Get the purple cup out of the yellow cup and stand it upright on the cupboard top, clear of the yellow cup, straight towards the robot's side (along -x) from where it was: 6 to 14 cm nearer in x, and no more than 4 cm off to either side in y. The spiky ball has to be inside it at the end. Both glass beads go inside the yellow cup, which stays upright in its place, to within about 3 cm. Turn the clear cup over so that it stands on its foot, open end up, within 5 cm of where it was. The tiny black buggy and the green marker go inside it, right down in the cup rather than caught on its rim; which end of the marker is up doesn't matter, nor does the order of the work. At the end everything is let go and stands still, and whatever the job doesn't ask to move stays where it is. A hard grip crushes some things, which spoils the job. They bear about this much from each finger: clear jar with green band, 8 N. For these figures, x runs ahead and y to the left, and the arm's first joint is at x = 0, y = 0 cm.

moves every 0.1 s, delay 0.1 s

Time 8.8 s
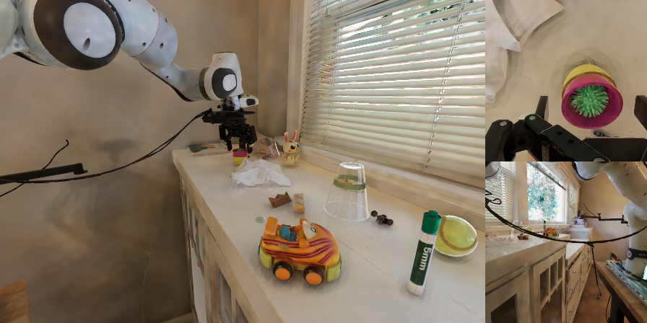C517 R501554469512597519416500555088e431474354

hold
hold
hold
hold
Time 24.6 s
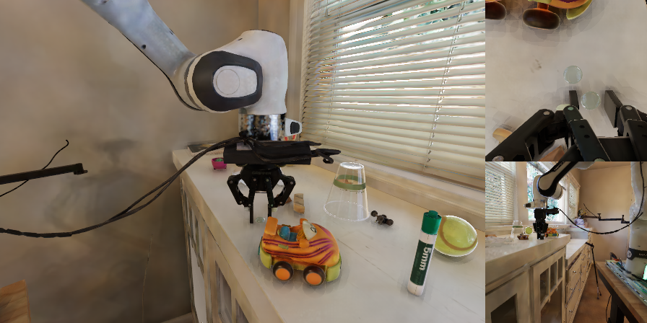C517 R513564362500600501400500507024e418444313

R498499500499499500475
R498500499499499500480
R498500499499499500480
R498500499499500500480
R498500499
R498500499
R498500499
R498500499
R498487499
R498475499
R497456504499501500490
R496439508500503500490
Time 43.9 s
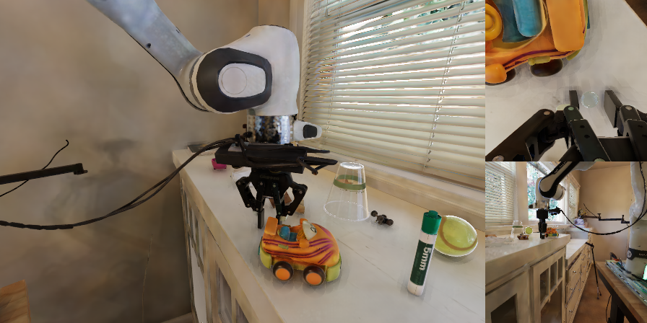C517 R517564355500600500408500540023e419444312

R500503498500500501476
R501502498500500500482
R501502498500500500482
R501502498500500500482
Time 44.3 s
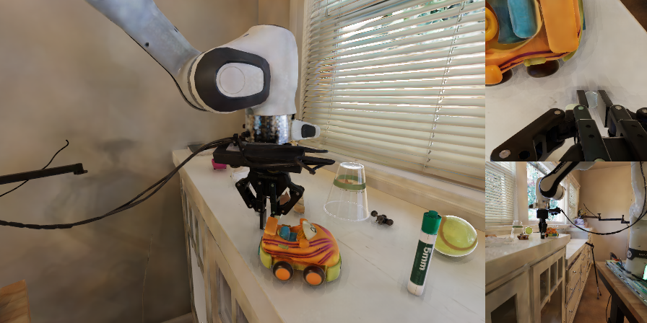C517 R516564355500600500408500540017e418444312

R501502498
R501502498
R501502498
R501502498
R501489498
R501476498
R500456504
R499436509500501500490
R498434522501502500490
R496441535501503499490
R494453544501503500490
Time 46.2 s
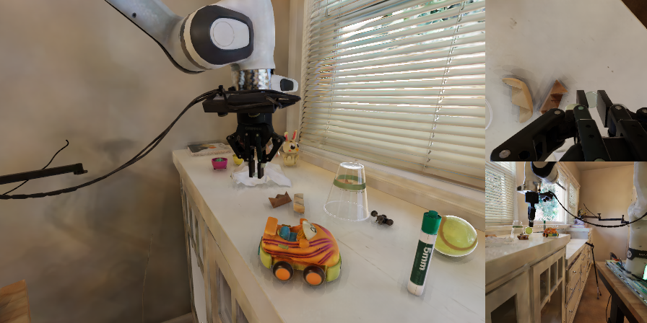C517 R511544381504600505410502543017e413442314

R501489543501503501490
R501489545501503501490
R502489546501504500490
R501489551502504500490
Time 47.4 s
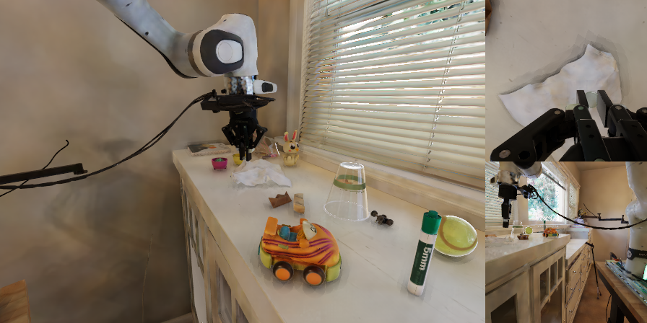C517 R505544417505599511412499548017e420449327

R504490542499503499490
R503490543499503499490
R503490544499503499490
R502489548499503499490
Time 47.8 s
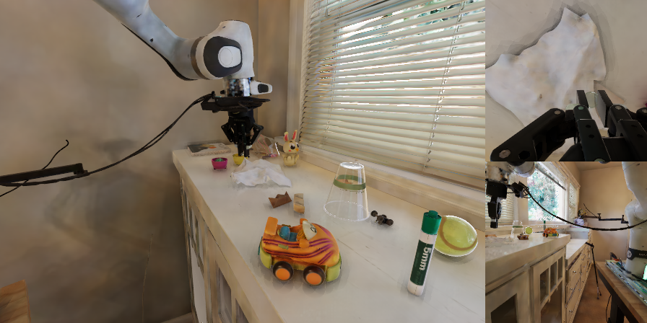C517 R504544428506599513413499549017e423452332

R503490540498503499490
R502490542498503499490
R503490544498503499490
R502490549499504498490
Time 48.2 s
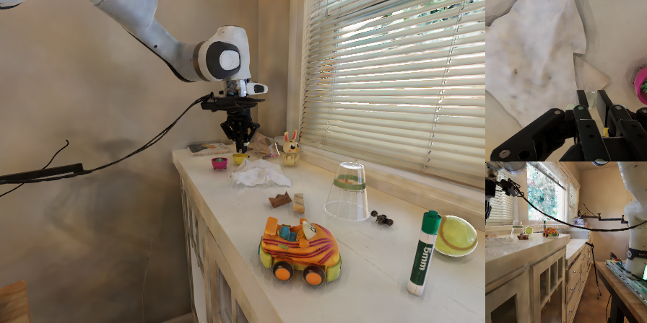C517 R503544440506599514413498550017e425456338

R503490541499503498490
R502492542499503498490
R502492544499504499490
R502492547499504499490
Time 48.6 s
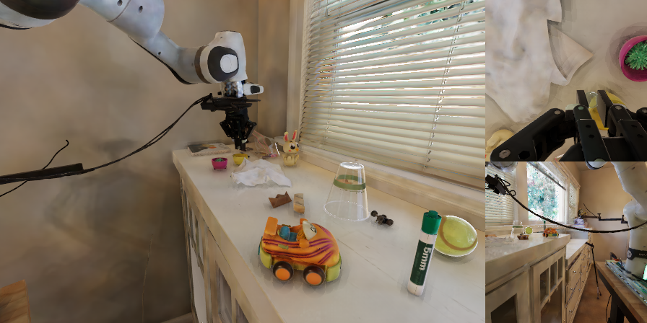C517 R501544452508599515414498551017e427462344

R501497548499504499490
R502502544499503498490
R503504537499503498490
R505502527498503498490
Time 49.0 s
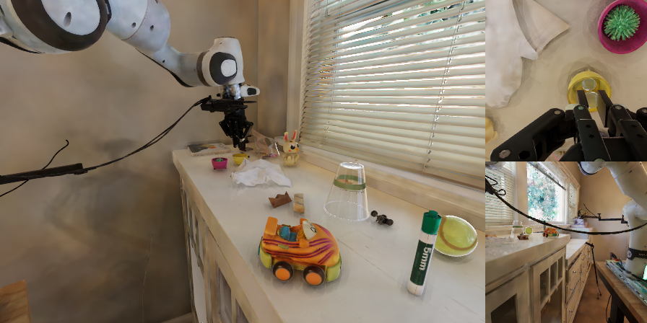C517 R499546464508598517415498553017e429470351

R506502516498503498490
R507502508498503499490
R506502503498503499490
R506501502498502498490
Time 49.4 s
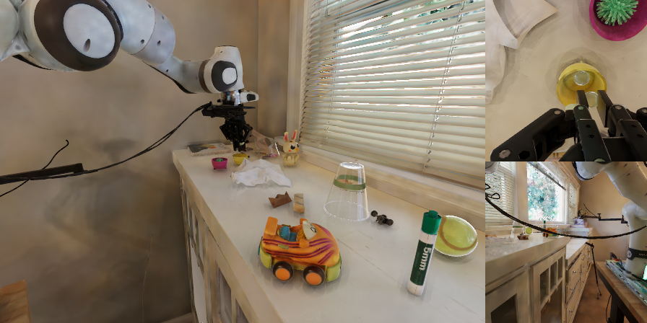C517 R499550469508598517416498554017e430475356

R506499502498502498490
R506498502499502498490
R506498503499502498490
R506499503499502497490
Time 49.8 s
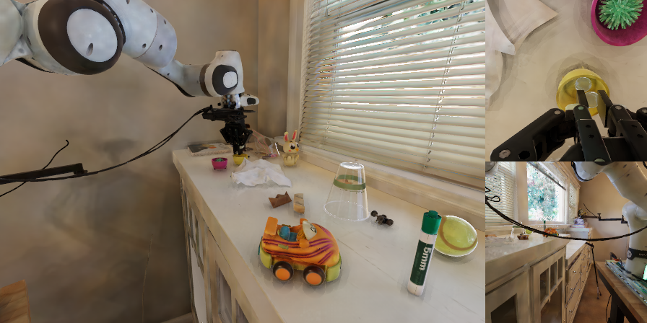C517 R499553469507598516416498554017e431477356

R507498503499502497490
R507496503500502497490
R506493503500502497490
R506492503500502497490
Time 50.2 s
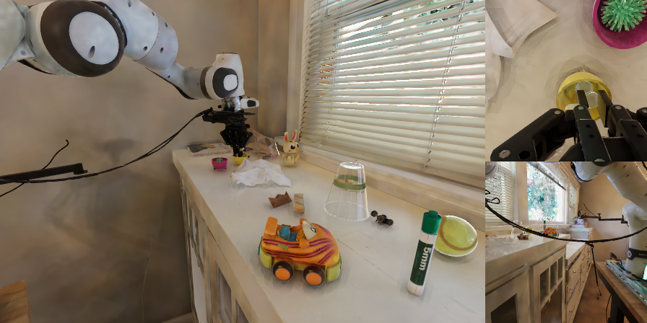C517 R499555469507599515416498554017e431477357

R506491502499502497490
R506491502499502497490
R505491502
R503493502
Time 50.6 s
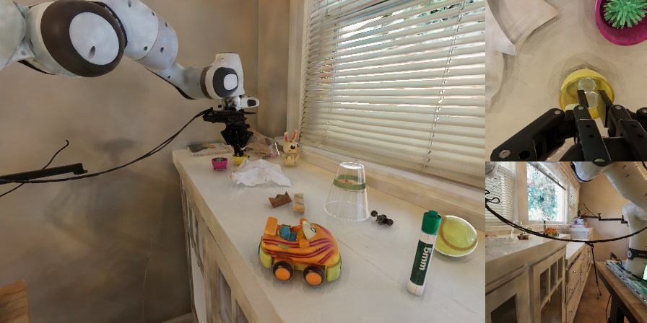C517 R500554469509598515416499555017e431477357

R501497501
hold
R499502499
R499502498
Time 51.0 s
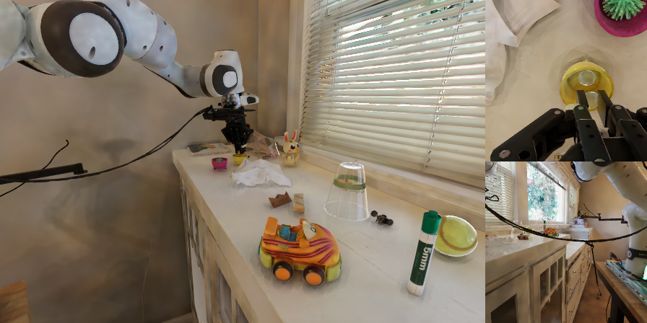C517 R501553470511598515417500555017e430478357

hold
hold
hold
hold
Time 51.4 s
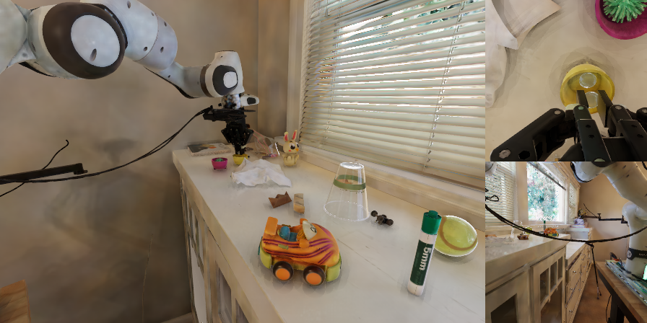C517 R501553470510598515417500555017e431478357

hold
hold
R500500500500500500514
R499500500500500500509
R499500500500500500509
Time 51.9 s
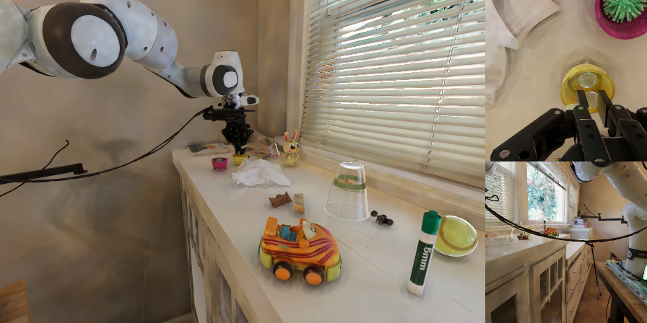C517 R501553470510598515417500555020e431478357

hold
hold
hold
hold
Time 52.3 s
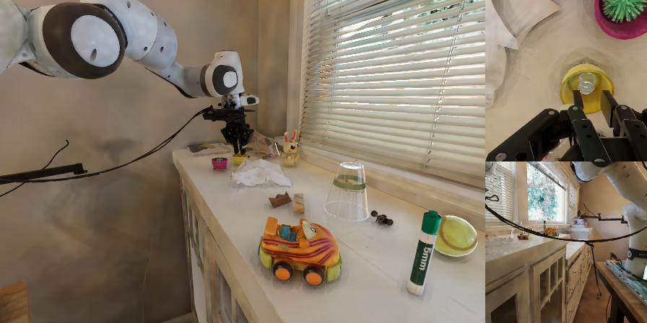C517 R501553470510598515417500555026e431478357

hold
hold
hold
hold
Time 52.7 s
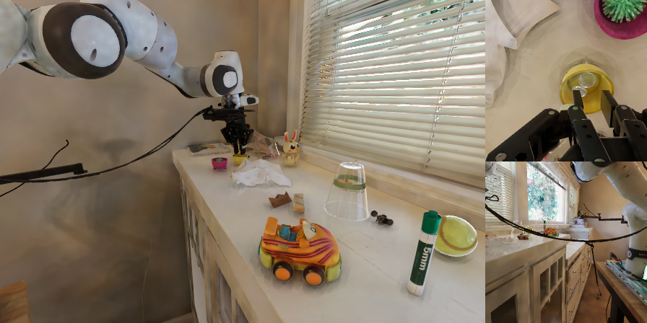C517 R501553470510598515417501555026e430478357

R500486498
R499473497
R503453491500504498500
R506437486500508495500
R514434473501513491500
R520438462501516489500
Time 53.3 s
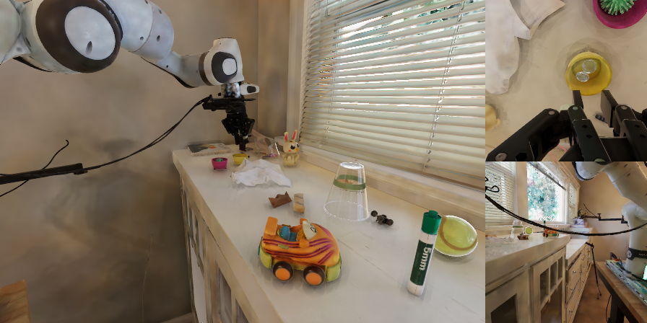C517 R503541468514598515419503559026e429475356

R522457454502516489540
R522476450502514491540
R522489450504513491537
R513498463503508494528
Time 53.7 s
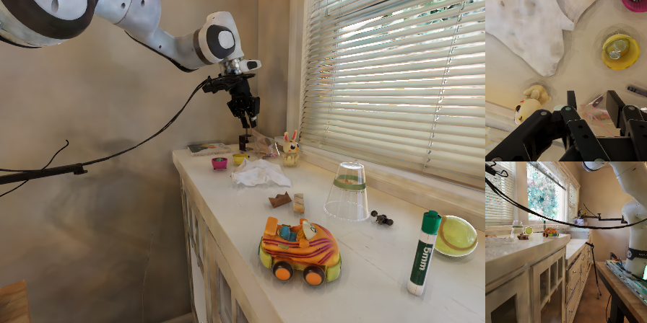C517 R511526458527595513431510571041e425465349

R512501464504507494520
R513501463505507493511
R518500458505509492500
R511500466504506494500
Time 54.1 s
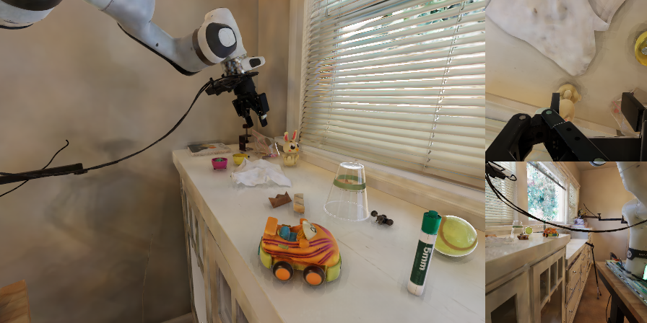C517 R518526448535593512439513578066e423459344

R511500464505506494500
R513499464506507494500
R518500459506508493500
R512500467505505495500
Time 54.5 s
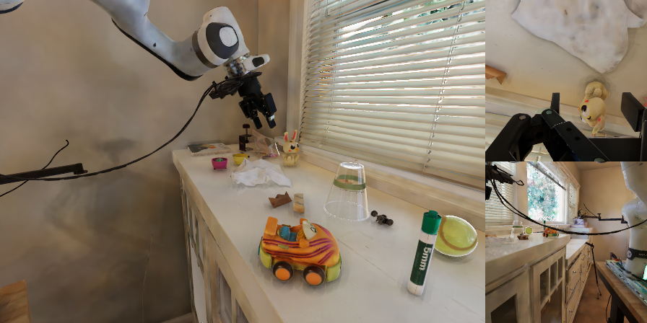C517 R524526438542590511447515583066e421455339

R512500466505505494500
R513500465506506493500
R517500461506508492500
R511500469505505494500
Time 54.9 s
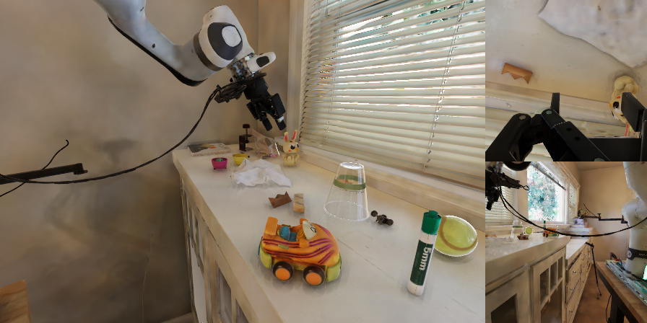C517 R531526428549587510454515588066e420452334

R511500468505505494500
R513499467506506494500
R517499461507507493500
R511499470506505495500
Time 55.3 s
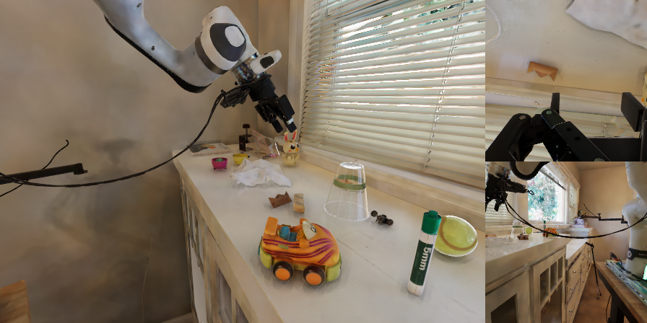C517 R537526419555583509463515591066e419450331

R512500469506505494500
R513499468506506493500
R516499463506507492500
R510500472505505495500
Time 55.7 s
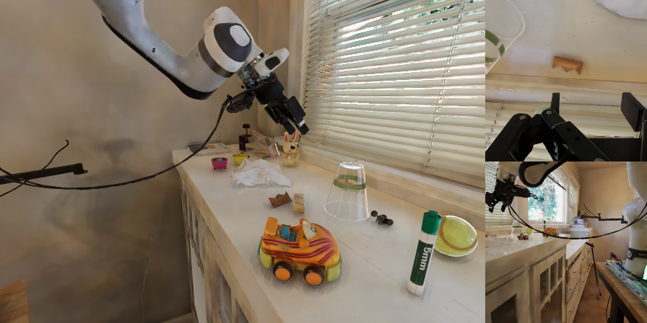C517 R545525407563578506473514595066e419448328

R511500471505505495500
R512499470506505494500
R517499465507506493500
R511500473506504495500
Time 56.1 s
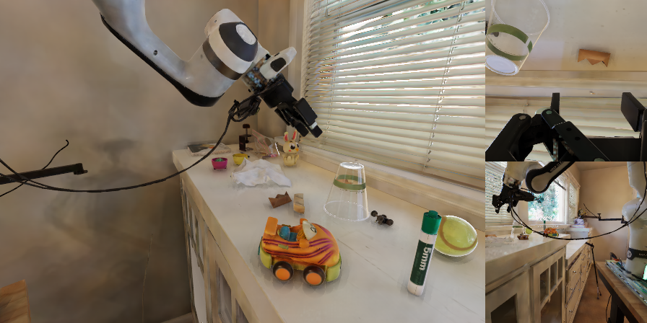C517 R551525398568573503481513597066e419448326

R511501472506504495500
R512501471506505494500
R516501466506506493500
R511502474505504495500
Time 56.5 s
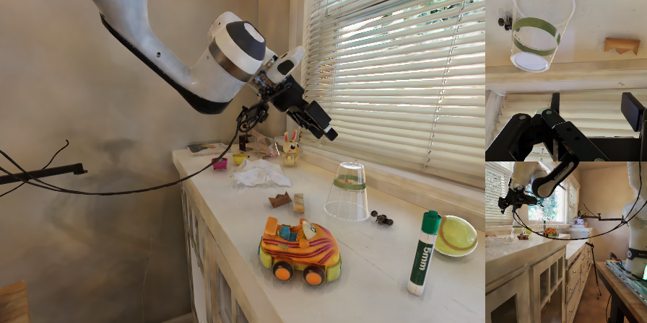C517 R557525389572569501489511599066e420448325

R511504475506504495500
R511506477506504494500
R512508478506505494500
R512510480506504495500
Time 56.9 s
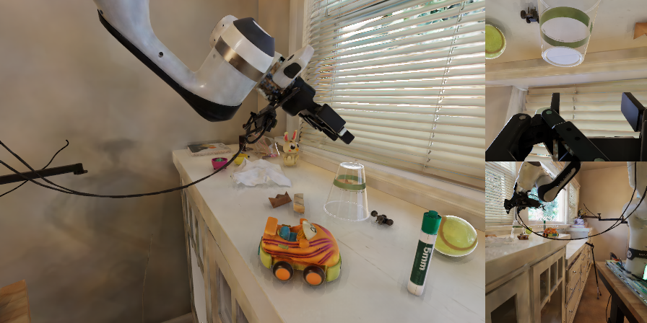C517 R562525379577564497497508600066e421448323

R508510488505502497500
R505512494504501497500
R502514499504500498500
R501515501504500498500
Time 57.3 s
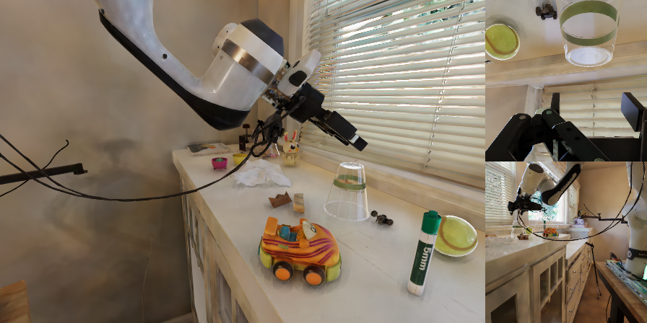C517 R566526373580560495503505600066e422448324

R501515502504499498500
R501514502503499498500
R501513501503499499500
R502512502503499499500
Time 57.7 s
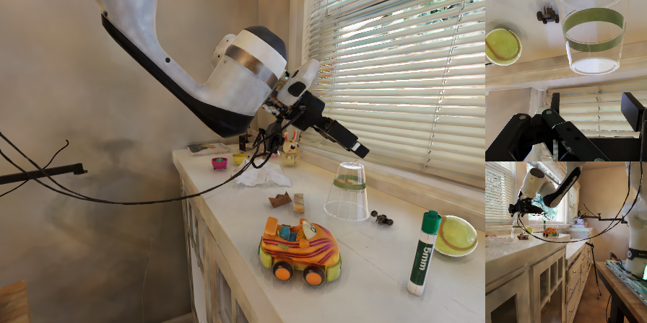C517 R566530372581558494505503600066e423449325

R501510503503499499500
R501508504502498499500
R500506506502497500500
R500504507502497500500
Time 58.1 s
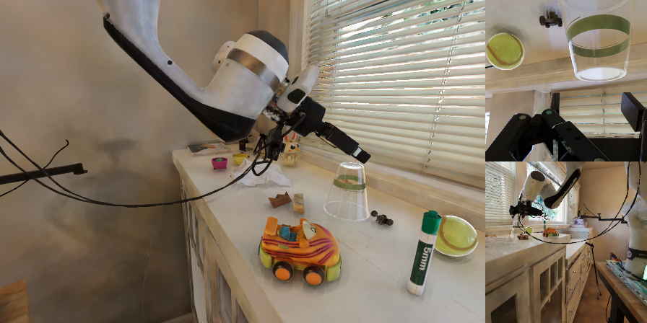C517 R567532370582557494507502600066e423450326

R500503507502497501500
R500503507501497501500
R500503507501497501500
R500503505
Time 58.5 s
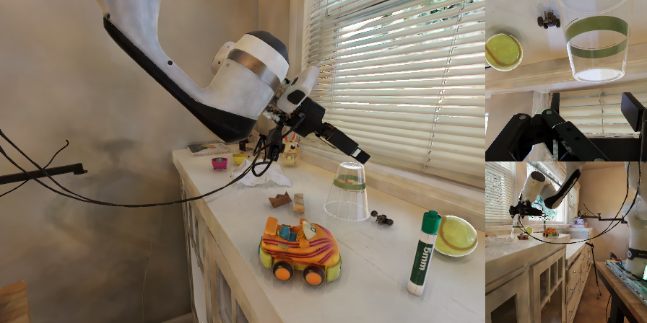C517 R567532371582557495506501600066e423450327

R501503503
R501502501
hold
hold
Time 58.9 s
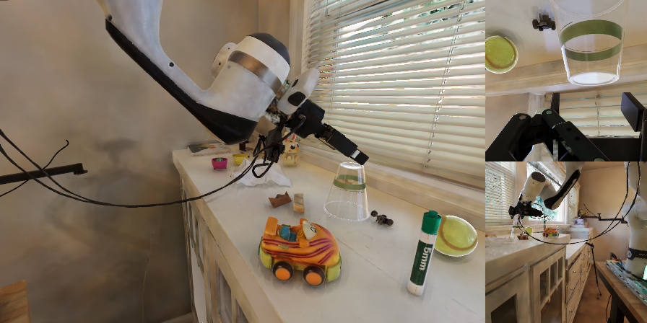C517 R567533372582558496504500600066e424450327

hold
hold
hold
hold
R504509501
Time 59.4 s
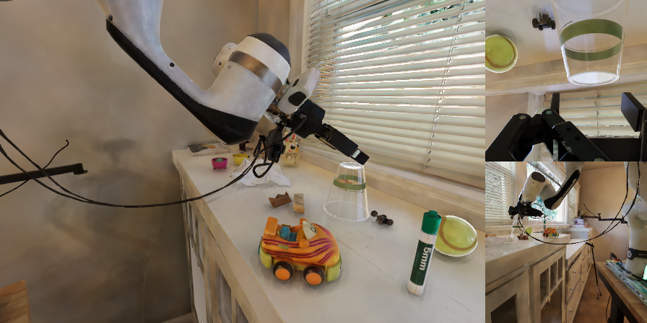C517 R567532372582558496504501600066e424451328

R508518503
R508525503
R508528503
R506521503
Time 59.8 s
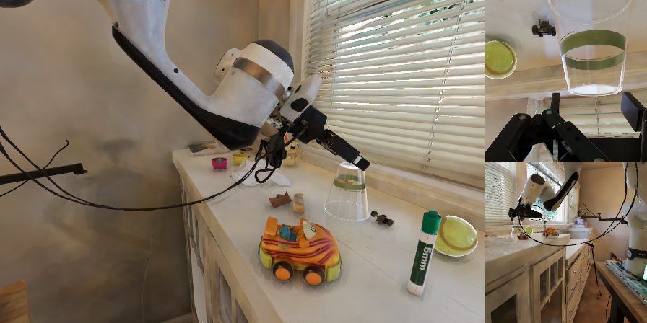C517 R568538372581559496504501600066e426452329

R504517502
R503513501
R502508501
R501507501
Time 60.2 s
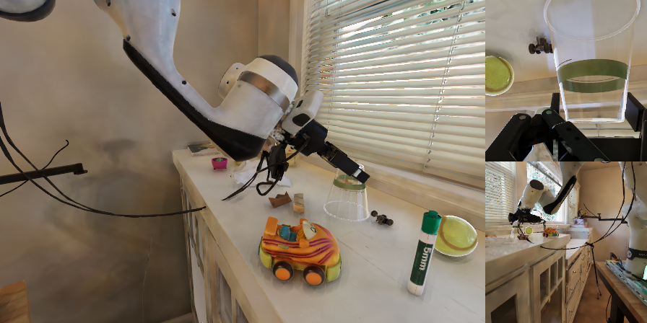C517 R569543373581559496504501600066e428455332

R500507501
R500504501
R499504501
R498503501
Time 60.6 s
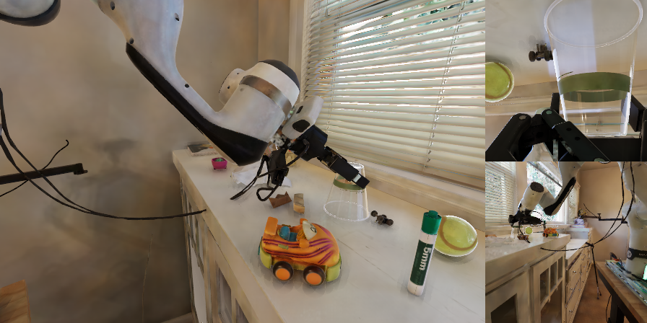C517 R569545372581559496504501600066e429456333

R498503501
R497504501
R497504502
R497504502
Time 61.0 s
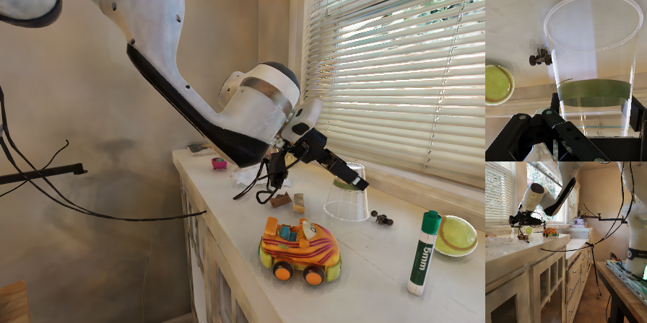C517 R569547372581559496504501600066e429456334

R497504502
R497504502
R497504502
R497504502
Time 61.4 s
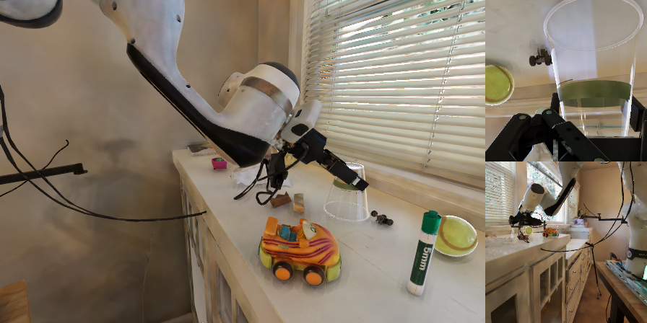C517 R569547372581558496504501600066e429456334

R497504502
R497504502
R497504501
R498504501
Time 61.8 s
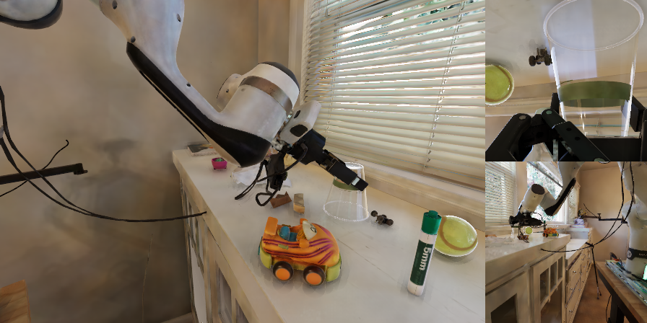C517 R568547372582557496504501600066e429456334

R498504501
R498504501
R498503501
R498503501
R498503501
R498503501
R498503501
R498503501
R498503501
R498503501
R498491501
R498478501
R498464501
